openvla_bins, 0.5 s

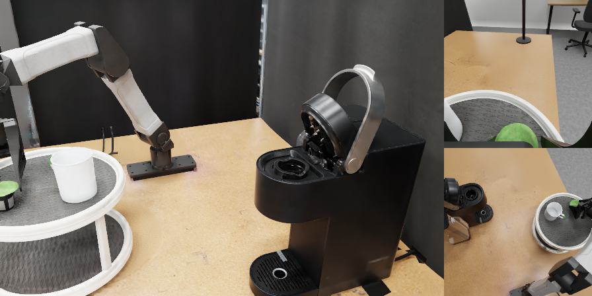R -394 75 705, 50 68 -54, -85 25 -47, 60. Camera 603, 1 -89 -45

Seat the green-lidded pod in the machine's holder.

128 128 128 129 128 128 137
